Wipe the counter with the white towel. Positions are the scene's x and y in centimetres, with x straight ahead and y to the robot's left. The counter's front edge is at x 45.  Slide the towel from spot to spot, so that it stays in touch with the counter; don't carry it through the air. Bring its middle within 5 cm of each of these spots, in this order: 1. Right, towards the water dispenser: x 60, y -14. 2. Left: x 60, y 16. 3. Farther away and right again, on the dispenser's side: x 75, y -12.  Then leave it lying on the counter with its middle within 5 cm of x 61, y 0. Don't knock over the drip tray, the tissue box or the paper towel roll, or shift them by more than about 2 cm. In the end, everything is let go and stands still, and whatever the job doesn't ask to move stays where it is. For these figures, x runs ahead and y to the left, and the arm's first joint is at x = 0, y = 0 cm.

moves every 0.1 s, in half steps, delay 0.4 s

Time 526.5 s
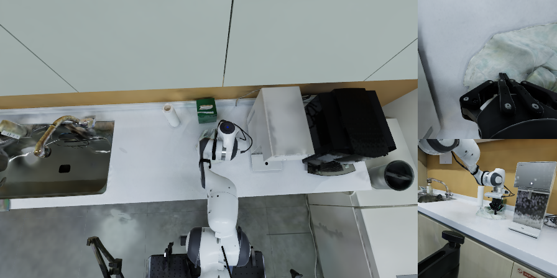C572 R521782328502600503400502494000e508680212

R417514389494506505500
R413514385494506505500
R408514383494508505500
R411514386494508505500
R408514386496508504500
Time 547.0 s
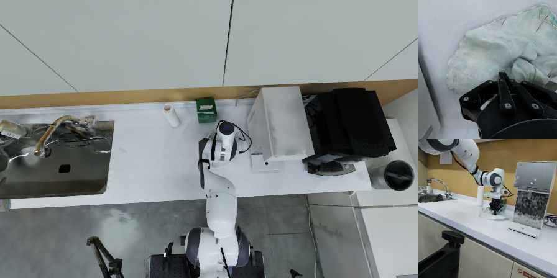C572 R519782328502600505400502495000e507680211

R423512370490500504500
R423512367490500504500
R426512370490502504500
R425512369490502504500
R429512373491502505500
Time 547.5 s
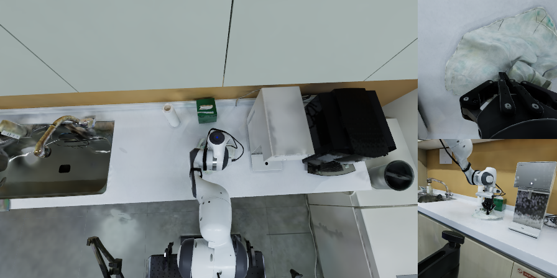C572 R508782317501600505400502494000e503667205

R436512380493500504500
R450512397491500502500
R458510406491500502500
R463510415491500502500
R467510422491502502500
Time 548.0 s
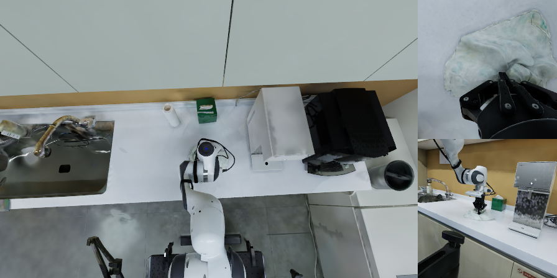C572 R496782304501600504400501494000e499658198

R471510429491502502500
R477510435494500503500
R482496444494500503500
R487484450494500503500
R488484454493500501500
